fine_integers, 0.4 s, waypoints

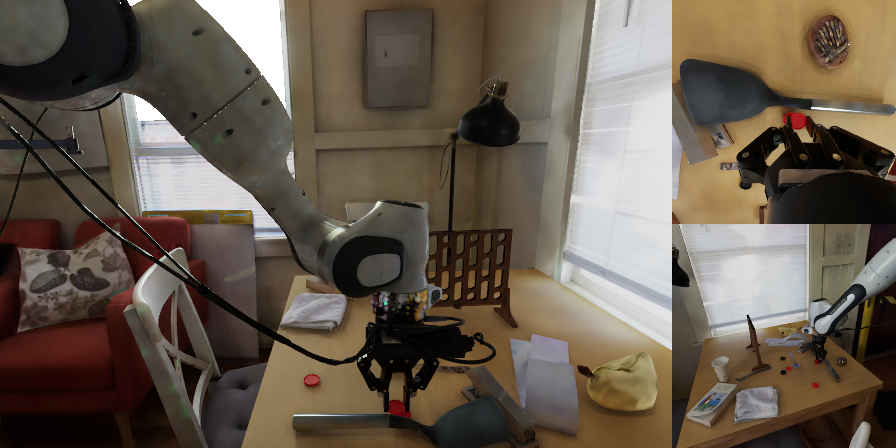R 613 -231 31, -2 -1 -100, -70 72 1, 31. Camera 187 -515 458, 70 68 -22, 69 -72 -3
61267,-23123,3055,11699,-28913,-52,3062

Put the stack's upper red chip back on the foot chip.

62323,-23669,3019,12053,-28944,-46,2012
